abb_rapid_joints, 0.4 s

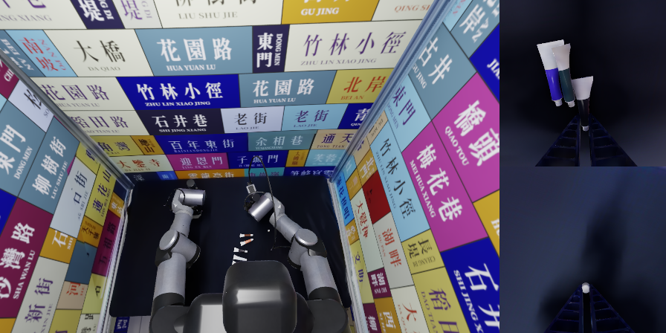R joints -69 -13 60 -38 -51 47 -65, 552 -37 12, 45 16 -88, 32 -95 -1, 10. L joints -69 22 -37 -15 51 64 -10, 523 259 14, 12 10 -99, 99 7 13, 12. Camera 45 -12 1314, 49 -1 -87, -3 -100 -1
T_ROB_R: MoveAbsJ [-69.4,-12.8,60.2,-37.6,-50.6,47.5,-64.7], vmax, fine, tool0;
T_ROB_R: g_MoveTo 9.8;
T_ROB_L: MoveAbsJ [-69.5,22.4,-36.9,-15.4,50.8,64.0,-10.0], vmax, fine, tool0;
T_ROB_L: g_MoveTo 11.5;

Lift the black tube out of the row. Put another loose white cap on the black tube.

T_ROB_R: MoveAbsJ [-66.3,-23.9,60.9,-63.6,-45.7,55.5,-51.6], vmax, fine, tool0;
T_ROB_R: g_MoveTo 3.7;
T_ROB_L: MoveAbsJ [-58.6,33.8,-36.4,-51.9,49.7,76.3,-25.4], vmax, fine, tool0;
T_ROB_L: g_MoveTo 8.8;
